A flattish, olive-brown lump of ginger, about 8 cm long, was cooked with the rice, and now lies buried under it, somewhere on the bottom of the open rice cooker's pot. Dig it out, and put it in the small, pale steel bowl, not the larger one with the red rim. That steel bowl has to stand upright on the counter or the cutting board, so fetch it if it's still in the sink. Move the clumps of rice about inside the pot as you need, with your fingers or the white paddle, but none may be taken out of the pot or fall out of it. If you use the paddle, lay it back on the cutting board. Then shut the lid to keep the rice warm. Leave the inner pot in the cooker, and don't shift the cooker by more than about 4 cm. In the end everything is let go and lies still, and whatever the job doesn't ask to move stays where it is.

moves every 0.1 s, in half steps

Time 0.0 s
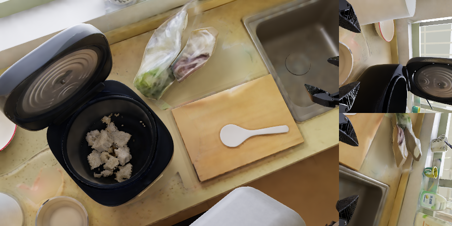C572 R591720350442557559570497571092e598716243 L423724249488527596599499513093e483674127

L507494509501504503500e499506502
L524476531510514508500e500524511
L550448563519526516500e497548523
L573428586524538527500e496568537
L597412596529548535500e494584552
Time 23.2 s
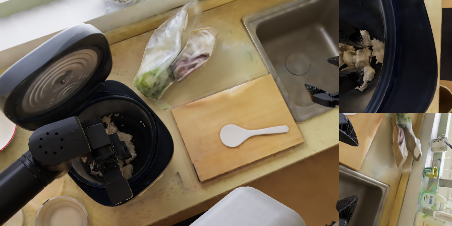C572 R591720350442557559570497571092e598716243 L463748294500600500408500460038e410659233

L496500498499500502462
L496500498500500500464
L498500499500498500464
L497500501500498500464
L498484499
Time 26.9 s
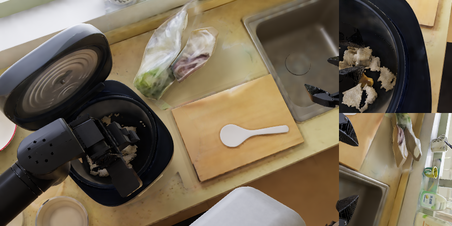C572 R591720350442557559570497571092e598716243 L472738302517598513419522445035e407658228

L503502508502496496490
L503504510502496494490
L504504510502494494490
L501504509502494496490
L503502510503496497490
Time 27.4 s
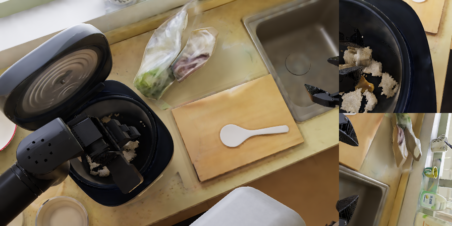C572 R591720350442557559570497571092e598716243 L473738305521596517422527443035e407659228

L502504512504496495490
L503504508502496494490
L501504509502496496490
L502504512502494496490
L503504510502496496490
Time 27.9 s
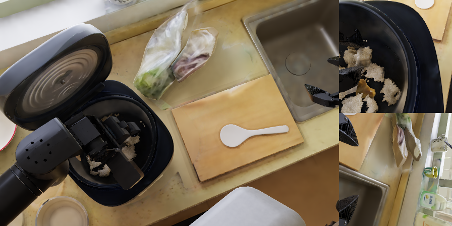C572 R591720350442557559570497571092e598716243 L474738308524595520426531441034e407660228

L505504509502496494490
L506504511502496494490
L503506510502496496490
L503508510502494494490
L504510510503494493490
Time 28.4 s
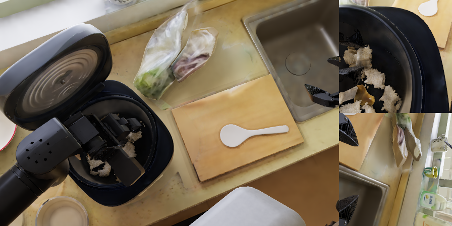C572 R591720350442557559570497571092e598716243 L475738311528593524430536439034e407661228

L500510506502496496490
L498512504
L500514504
L501514503
L501516498e503516497
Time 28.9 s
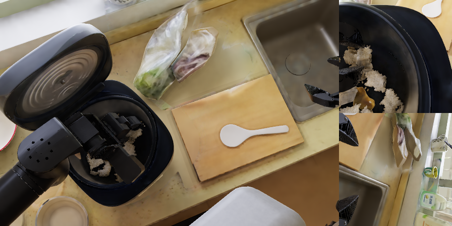C572 R591720350442557559570497571092e598716243 L475740313528593525431538438034e408662228

L502518496e503516497
L503516497
L503516499
L502518496
L500518496
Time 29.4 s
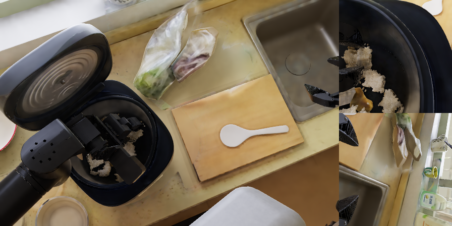C572 R591720350442557559570497571092e598716243 L475743313528593525431538438034e409665228

L500518496
L500520496
L502518494
L500512494500500500514
L500510494500500500513
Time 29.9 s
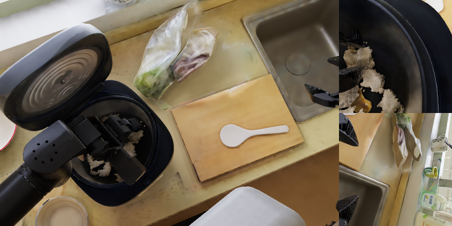C572 R591720350442557559570497571092e598716243 L476745313528592526431539438038e409665228

L499508493498500499511
L496510494497500501505
L496510494
L498508495
L498506495
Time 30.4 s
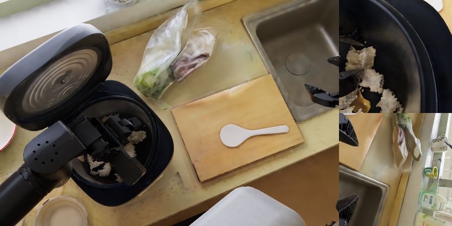C572 R591720350442557559570497571092e598716243 L476746313528592526431538438046e409666228

L500500500
L500500500
hold
hold
L500482500
